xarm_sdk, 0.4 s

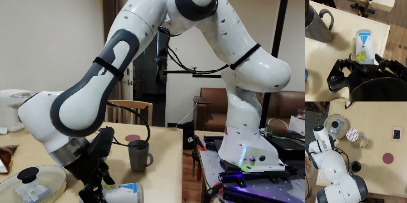R 431 251 34, -48 -15 -87, -30 96 0, 89. Camera 255 610 416, 15 -96 -23, -99 -16 2
arm.set_servo_cartesian([431.4, 250.9, 33.6, 180.0, -30.1, -162.8])
arm.set_gripper_position(850)

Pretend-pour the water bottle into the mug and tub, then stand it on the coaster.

arm.set_servo_cartesian([433.7, 252.8, 27.5, 180.2, -30.1, -162.9])
arm.set_gripper_position(847)
